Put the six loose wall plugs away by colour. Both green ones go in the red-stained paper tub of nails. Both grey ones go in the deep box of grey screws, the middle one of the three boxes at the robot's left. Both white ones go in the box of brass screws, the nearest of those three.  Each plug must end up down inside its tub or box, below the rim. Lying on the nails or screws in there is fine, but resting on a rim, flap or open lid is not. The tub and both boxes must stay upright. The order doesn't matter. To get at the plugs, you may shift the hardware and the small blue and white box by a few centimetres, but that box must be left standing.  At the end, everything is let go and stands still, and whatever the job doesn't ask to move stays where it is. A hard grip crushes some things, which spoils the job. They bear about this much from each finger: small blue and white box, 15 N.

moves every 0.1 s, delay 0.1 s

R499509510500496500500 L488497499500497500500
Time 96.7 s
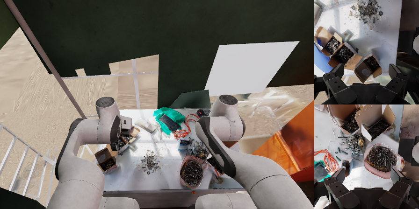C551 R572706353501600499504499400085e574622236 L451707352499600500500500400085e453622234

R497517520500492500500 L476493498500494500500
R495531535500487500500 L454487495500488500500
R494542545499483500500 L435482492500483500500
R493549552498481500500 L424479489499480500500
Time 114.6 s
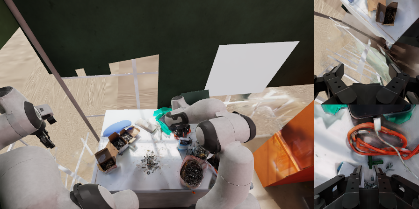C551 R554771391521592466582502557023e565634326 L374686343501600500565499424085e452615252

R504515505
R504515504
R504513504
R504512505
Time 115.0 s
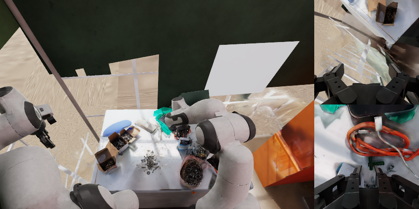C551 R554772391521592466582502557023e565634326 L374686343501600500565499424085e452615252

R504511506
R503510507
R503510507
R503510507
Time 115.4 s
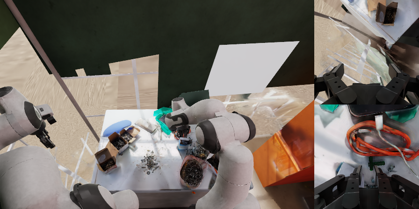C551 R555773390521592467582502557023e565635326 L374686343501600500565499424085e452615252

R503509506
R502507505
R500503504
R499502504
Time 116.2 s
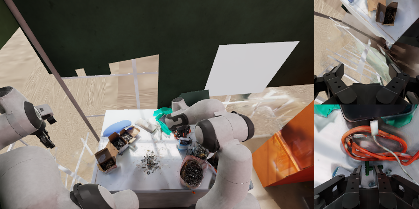C551 R555775392522592468582500557023e565636328 L374686343501600500565499424085e452615252

hold
hold
hold
R500500498500499499478
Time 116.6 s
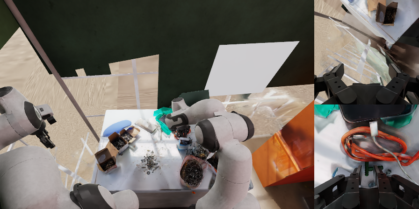C551 R555775392522592468582500557023e565636328 L374686343501600500565499424085e452615252

R500500498500499499478
R499500498499500500482
R498500498499500500491
R498500498499500500493
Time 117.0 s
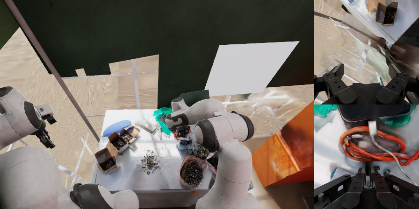C551 R556775393523592468582500558007e565636328 L374686343501600500565499424085e452615252

R498500498499500500493
R498500498499500500493
R498500498
R499500498
R499500498
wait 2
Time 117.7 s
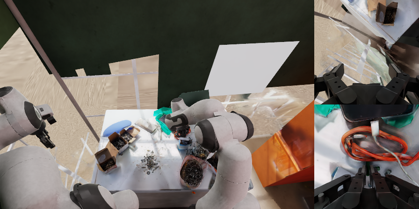C551 R555775392523592468581500558007e564636328 L374686343501600500565499424085e452615252

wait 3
R501491498
R501482497
R501463498
R501443499
R500424501
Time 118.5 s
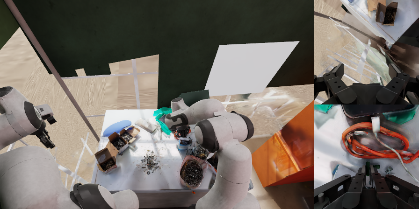C551 R556773391524591466582500557007e565635327 L374686343501600500565499424085e452615252

R499412501503499502493
R499407499503498503493
R500408497502498503493
R503419481501502502493
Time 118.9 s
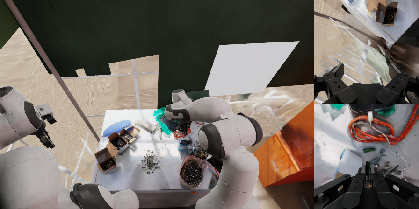C551 R555753392524591466583499556007e565628318 L374686343501600500565499424085e452615252

R504430467500507501493
R507460443499513500493
R510486423499519499493
R512506408498523497493
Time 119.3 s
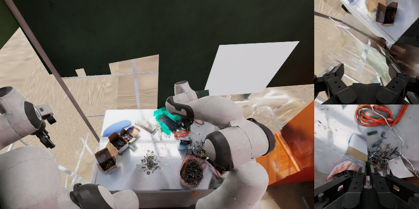C551 R556736382520590461589500546007e567621305 L374686343501600500565499424085e452615252

R513515401497525496493
R513520404499524496493
R513523410501522496493
R512527424503517497493
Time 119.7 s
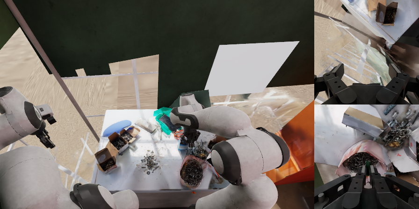C551 R558742359515586450596499526007e569617295 L374686343501600500565499424085e452615252

R512531435504513497493
R510530452505509499493
R508529464505506499493
R506521477505503500493
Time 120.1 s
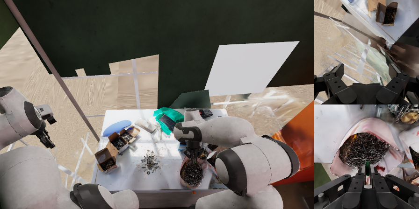C551 R561753340511584447599496514007e569615289 L374686343501600500565499424085e452615252

R505514486505502501493
R503506494505501501493
R503502499505501501493
R502499501505501501493
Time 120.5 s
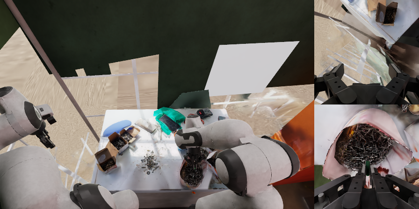C551 R562758335511584447599495513007e569615289 L374686343501600500565499424085e452615252

R502498501505501501493
R502498501504501501493
R503498501504501501493
R503497500504501501493
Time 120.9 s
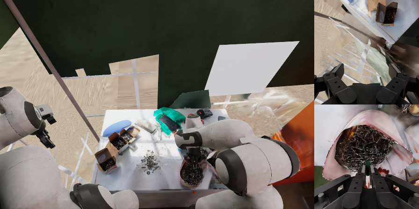C551 R562758335510585448599495512007e569615289 L374686343501600500565499424085e452615252

R502497499503500500493
R501496499
R500497499
hold
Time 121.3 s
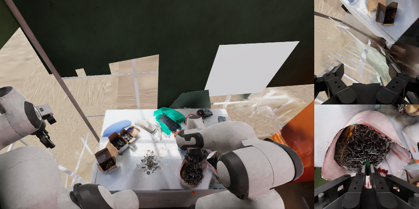C551 R563757335510586451599495511007e570615286 L374686343501600500565499424085e452615252

hold
hold
hold
hold
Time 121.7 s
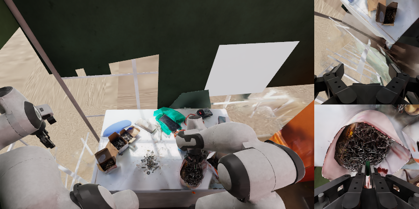C551 R563757335510587451599495512007e570614285 L374686343501600500565499424085e452615252

hold
hold
hold
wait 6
R500500502
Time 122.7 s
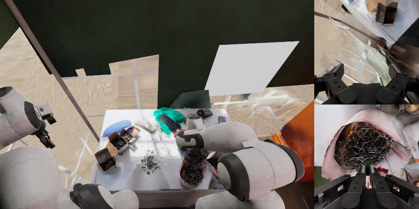C551 R563757335510586451599495512007e570615285 L374686343501600500565499424085e452615252

R500500502
R500500502
hold
hold
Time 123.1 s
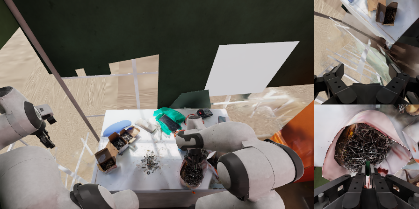C551 R563757335510586451599495512007e570615286 L374686343501600500565499424085e452615252

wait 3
R501506497
R501512494
R502519490
R503524486
R504524484
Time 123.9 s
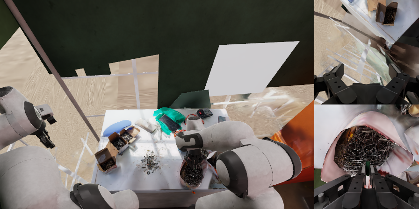C551 R562761334510587451599496512007e570615289 L374686343501600500565499424085e452615252

R504521485
R504516488
R504511491
R503506494501500500514
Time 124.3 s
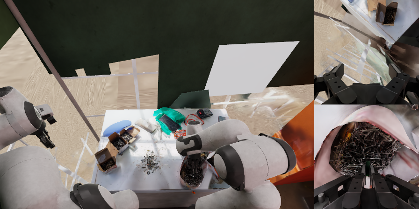C551 R563767331510586450599496512007e569616292 L374686343501600500565499424085e452615252

R503502495501501500514
R503500496501500499514
R502499497501500499505
R501488503
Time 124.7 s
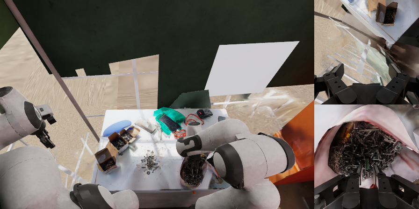C551 R563767331509586450599496512021e569616293 L374686343501600500565499424085e452615252

R500476510
R497454522
R495434532
R494421543501502499506
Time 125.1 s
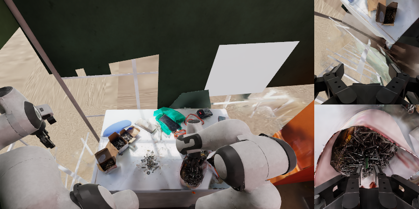C551 R563763334510586451599496512022e570616291 L374686343501600500565499424085e452615252

R494417548502505500506
R498433558505515499500
R502452565508525498500
R505473569508534499500
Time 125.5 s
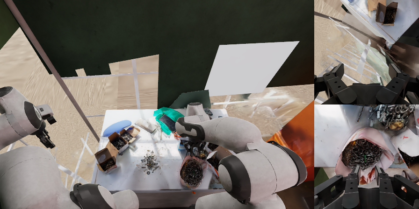C551 R562742351508589455600494506028e570614284 L374686343501600500565499424085e452615252

R507488570507538500500
R506497573505541501500
R505502577505542501500
R503506579503542502500
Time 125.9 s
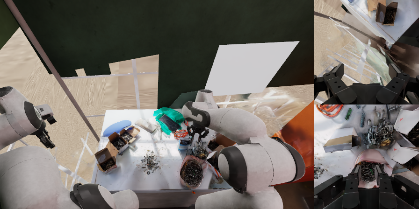C551 R565736372495593465596495471028e572616290 L374686343501600500565499424085e452615252

R502508579502541503500
R496523565501536504500
R491538551500531504500
R485550528499521503500
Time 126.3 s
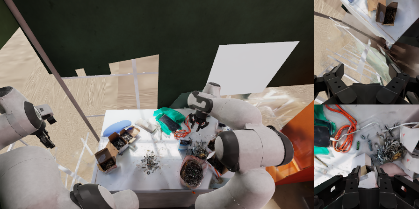C551 R567739392481595474579499438028e574620304 L374686343501600500565499424085e452615252

R481554510498513502500
R479553499498508502500
R477550493499506501500
R478543491500505501500
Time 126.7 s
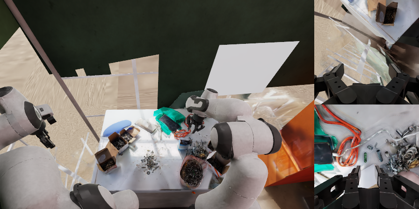C551 R564756396476594476571500429028e575625315 L374686343501600500565499424085e452615252

R481537490500504501500
R484526492500503501500
R488517495500503501500
R490508498
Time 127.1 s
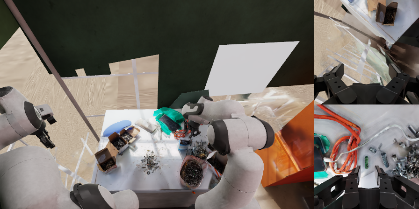C551 R561767393476594476570499429028e574629320 L374686343501600500565499424085e452615252

R492502499
R493499499
R493498499
R493498499
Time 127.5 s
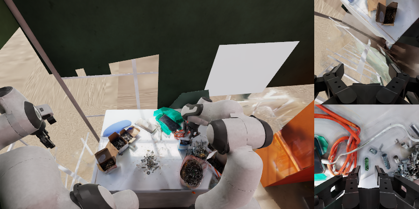C551 R560769393476594476570499428028e574629321 L374686343501600500565499424085e452615252

R493498499
R494498499
R496498498
R499498498
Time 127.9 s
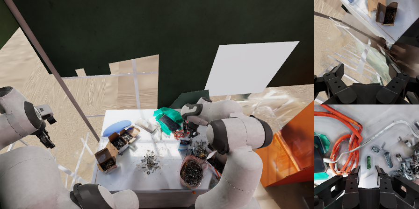C551 R559769393474594476569500427028e573629321 L374686343501600500565499424085e452615252

R501498498
R502497499
R502497499
R501497499
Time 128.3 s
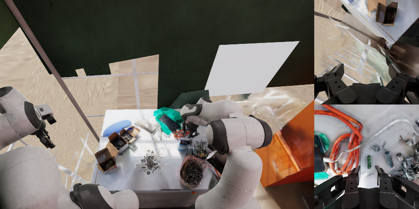C551 R558769393474594477568500427028e573629321 L374686343501600500565499424085e452615252

R500498499
R499498499
hold
hold
